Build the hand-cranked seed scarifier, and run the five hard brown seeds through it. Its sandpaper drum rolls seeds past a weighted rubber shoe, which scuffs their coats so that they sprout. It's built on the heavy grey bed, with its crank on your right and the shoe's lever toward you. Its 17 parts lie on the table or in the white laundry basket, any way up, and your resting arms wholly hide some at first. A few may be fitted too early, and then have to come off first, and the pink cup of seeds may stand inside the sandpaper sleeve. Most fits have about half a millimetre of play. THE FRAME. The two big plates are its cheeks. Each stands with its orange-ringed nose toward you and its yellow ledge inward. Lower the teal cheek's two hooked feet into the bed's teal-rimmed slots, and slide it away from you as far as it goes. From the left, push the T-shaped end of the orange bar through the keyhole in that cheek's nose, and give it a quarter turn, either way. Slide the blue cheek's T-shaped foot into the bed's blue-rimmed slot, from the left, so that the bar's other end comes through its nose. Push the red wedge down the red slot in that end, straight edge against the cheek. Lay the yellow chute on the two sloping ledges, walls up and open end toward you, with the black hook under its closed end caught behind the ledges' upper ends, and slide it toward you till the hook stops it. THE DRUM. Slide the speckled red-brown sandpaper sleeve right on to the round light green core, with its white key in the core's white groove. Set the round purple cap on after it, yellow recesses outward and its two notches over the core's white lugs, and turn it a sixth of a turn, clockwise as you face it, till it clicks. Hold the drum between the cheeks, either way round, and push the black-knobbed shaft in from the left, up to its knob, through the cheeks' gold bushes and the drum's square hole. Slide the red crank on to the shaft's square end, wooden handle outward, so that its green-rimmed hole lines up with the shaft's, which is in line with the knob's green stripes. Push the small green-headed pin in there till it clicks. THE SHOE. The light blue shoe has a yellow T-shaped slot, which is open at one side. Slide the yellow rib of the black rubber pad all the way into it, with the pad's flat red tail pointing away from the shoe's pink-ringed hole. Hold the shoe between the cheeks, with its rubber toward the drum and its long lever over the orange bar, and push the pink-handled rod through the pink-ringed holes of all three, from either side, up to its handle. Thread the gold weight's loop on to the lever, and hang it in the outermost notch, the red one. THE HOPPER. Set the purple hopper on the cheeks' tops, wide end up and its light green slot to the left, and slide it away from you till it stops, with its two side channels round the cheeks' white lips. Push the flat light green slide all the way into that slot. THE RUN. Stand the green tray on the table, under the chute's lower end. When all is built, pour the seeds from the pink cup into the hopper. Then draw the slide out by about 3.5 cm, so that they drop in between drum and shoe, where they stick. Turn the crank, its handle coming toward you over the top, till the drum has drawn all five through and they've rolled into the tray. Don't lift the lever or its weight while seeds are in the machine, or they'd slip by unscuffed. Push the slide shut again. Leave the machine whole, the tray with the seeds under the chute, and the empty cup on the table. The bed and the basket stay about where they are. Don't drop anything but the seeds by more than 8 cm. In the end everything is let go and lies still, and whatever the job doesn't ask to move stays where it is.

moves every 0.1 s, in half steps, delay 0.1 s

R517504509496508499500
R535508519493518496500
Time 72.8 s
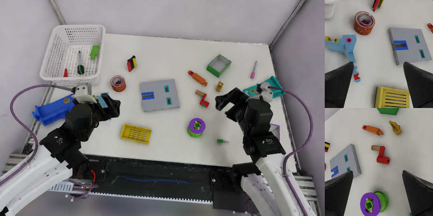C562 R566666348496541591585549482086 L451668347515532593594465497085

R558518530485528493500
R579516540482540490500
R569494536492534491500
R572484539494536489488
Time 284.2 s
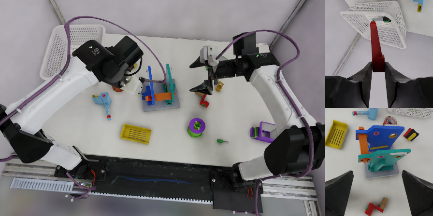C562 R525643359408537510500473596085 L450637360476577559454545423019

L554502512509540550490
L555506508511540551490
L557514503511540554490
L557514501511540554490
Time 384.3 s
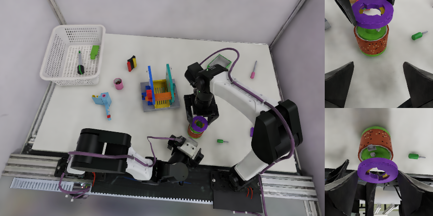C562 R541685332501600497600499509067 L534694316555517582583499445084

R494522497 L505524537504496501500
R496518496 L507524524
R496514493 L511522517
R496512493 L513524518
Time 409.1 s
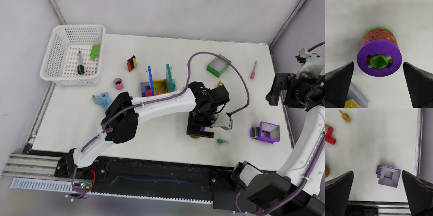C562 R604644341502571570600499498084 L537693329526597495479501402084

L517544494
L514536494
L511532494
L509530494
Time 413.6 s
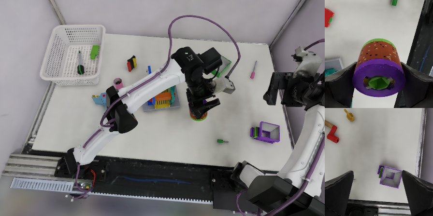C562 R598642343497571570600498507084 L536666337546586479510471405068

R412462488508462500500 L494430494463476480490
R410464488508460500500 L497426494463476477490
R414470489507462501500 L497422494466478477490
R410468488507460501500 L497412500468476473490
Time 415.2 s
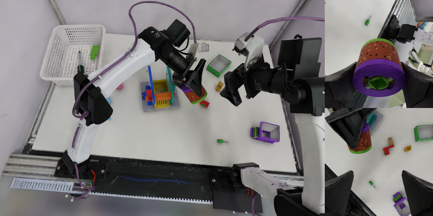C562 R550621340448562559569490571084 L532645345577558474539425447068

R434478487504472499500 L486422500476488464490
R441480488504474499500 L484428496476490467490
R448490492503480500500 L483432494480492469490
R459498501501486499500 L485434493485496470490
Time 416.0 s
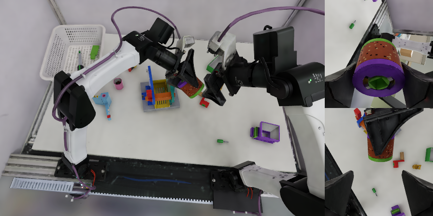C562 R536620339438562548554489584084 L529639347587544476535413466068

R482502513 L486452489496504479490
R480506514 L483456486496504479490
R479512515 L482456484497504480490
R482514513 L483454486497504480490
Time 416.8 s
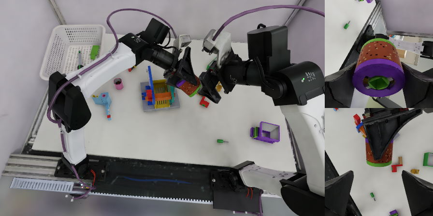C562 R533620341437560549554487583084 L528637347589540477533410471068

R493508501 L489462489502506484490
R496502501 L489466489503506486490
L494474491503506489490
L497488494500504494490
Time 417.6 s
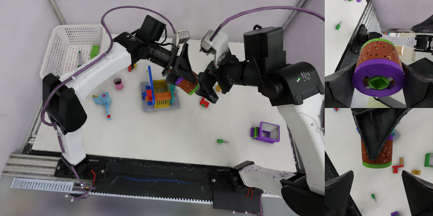C562 R532621341437561549554488583084 L526631345591533474525408469068

L503510503
L503510503
L501510504
L501510501
L501508501
L501508501
L501508501
L501508501
R491508506 L503508503
R484514513 L501508501
R474520520 L500508503
R471520525503504500500 L501508501
R469520531 L501508501
R467522535 L500506503
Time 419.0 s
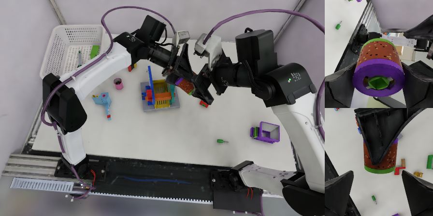C562 R528625342437561548553488584084 L526632345591533474525408469068

R470518538 L500504503
R473516535
R479512530
R483508525
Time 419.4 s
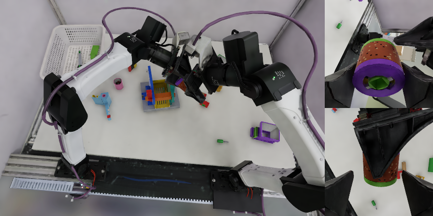C562 R524628345438562549553488584084 L526633345590534474526408470068

R484508524
R484510524
R486510520
R486512520
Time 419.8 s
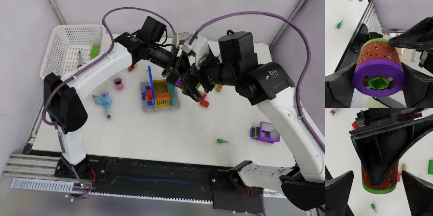C562 R523629347438561549554487583084 L526633346590534474526408470068

R486510520
R487508518
R490506515
R494504511
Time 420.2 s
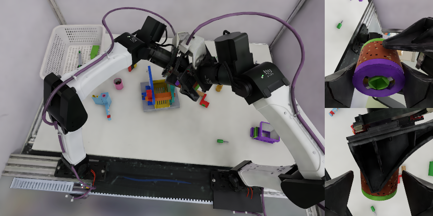C562 R521630348438561549554487583084 L526633346590534474526408470068

R496502510
R496502510
R497502508
R497502506
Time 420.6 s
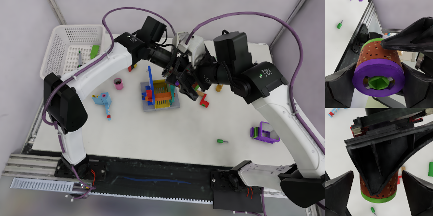C562 R521631349438561550554487583084 L526633346590534474526408470068

hold
hold
hold
hold
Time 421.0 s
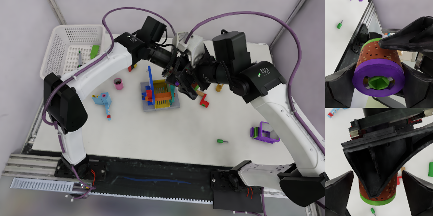C562 R521631350438561550555487583084 L526633346590534474526408470068

R500504500
R501510501
R501510501
R503506500
hold
R503494500
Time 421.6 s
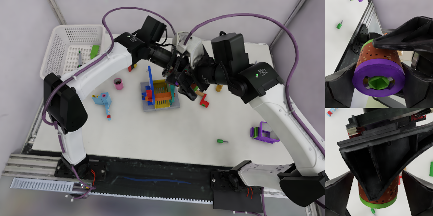C562 R521633350439561550555488583084 L526632346590534474526408470068

R501496499
R501496499
R501496499501500501460
R501496499501500501460
R501496499500500500460
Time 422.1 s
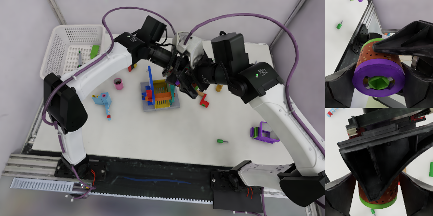C562 R521632350439561550555487583067 L526632346590534474526408470068

R500496497500498500460
R500496497500498500460
R500496497500498500460
R500496497
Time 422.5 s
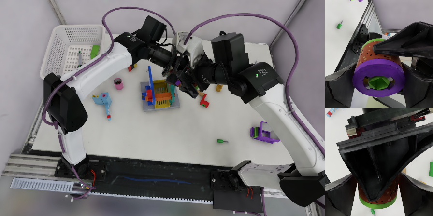C562 R521632350439561550555487583068 L526632346590534474526408470068

R500496497
R500498497
R500498497
hold
R500496497
R500498497
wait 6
L501500499500500500518
L500500500500500500518
L500500500500500500517
R500492506
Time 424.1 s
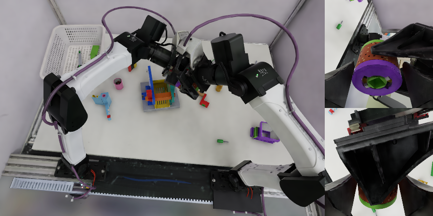C562 R521634348438564547553490584068 L526632346591534474526408469084

R498486513508504503490 L500506497
R497486514508504503490 L499506499
R497486514508504503490 L499506499
R498486513508504503490 L489502500
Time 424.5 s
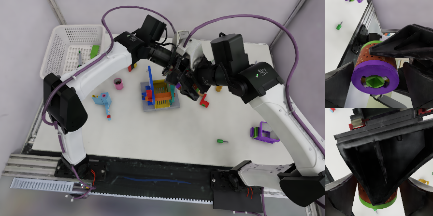C562 R521634348438563547553489584068 L526632346591534475525408469084

R498488513507504501490 L477498503
R500492508504504501490 L460490508
R501494504 L448486507
L455482500
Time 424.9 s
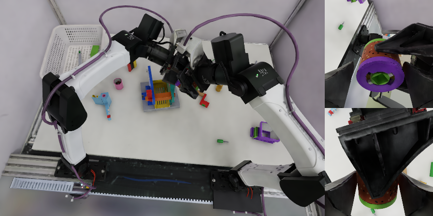C562 R521633350438561549554487583068 L523632349591534476527408471084

L458478494
L463478488501506499500
L463478488
L468478490
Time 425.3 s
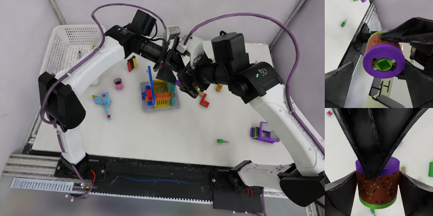C562 R521632350439561550554487583068 L518630350591534476527408471084

L470480490
L472480488
L473480487
R500504497 L473482487
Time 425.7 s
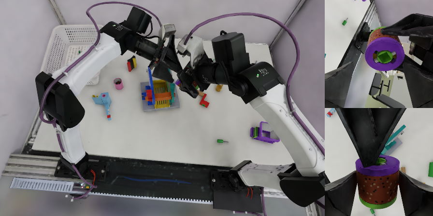C562 R521632350439561550555487583068 L514629351591534476527408471084

R499504499 L479482487
R499504499 L483484486
R500504500 L490486484
R501504499 L493488484
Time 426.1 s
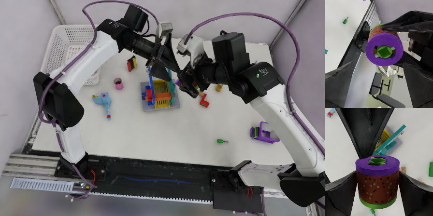C562 R521632350439561550555487583068 L512628351591535476527408471084

L493488484
L494488486
L494488489
L496488490
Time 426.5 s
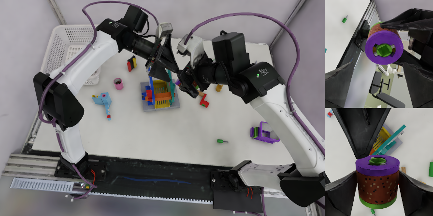C562 R521632350439561550555487583068 L512628351590534475527408471084

L496490493
L499494496
hold
hold
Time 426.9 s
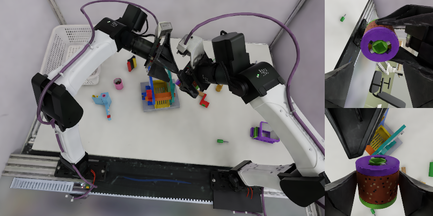C562 R521632350439561550555487583068 L511626349591534474526408470084

L501504501
L501504501
hold
L501504501
hold
L501504501
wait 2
R496502501501498499490 L486496506
R494500503 L470488510
R494500503 L472488508
R496500504 L469488508500498500500
R496500504 L473500504
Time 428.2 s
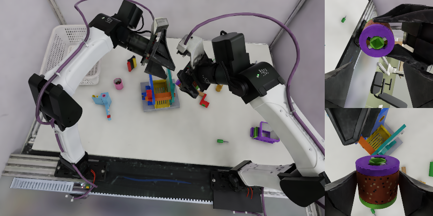C562 R521632350439561550555487583068 L508624351591533476525409468084

R496500504 L489504497
R496500504 L501504496
R497500506 L514506492497502503500
R499500504 L518508490
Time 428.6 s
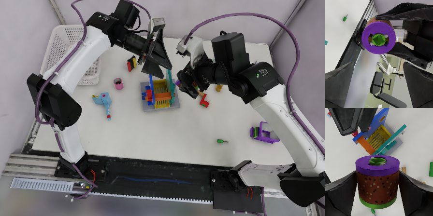C562 R520632350438561550555487583068 L506624351591534477526409469084

R500500506 L520510492
R500500506 L521512493
R499500504 L521516496
R499498504 L517518497
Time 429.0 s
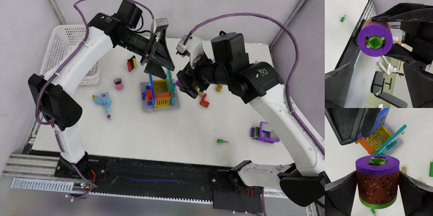C562 R520632350439561550554488583068 L509624350591533475525408468084

R500496503 L513518499497498506500
R500494503 L507514501499496504500
R500496500 L504514501499496504500
L503516500497496506500
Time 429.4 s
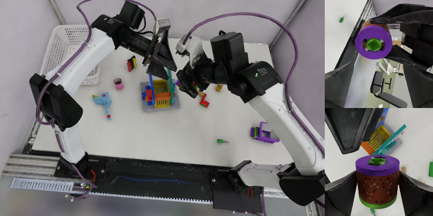C562 R520632350439561550554487583068 L510624350591532475524408468084

L503514500497496506500
L501510499499498504500
L501508499
L500504500
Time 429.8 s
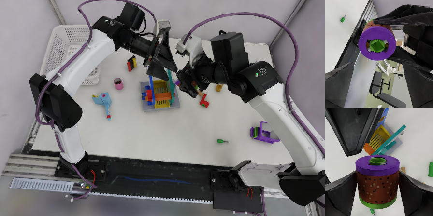C562 R520632350439561550554487583068 L511626350591534475526408470084

hold
hold
hold
L510504496500500500495
L521508493500500500495
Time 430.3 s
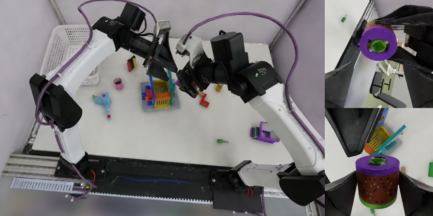C562 R520632350439561550554487583068 L511626350591534476526408470084

L531512492
L537510492
L537510498
L535508499500498500500
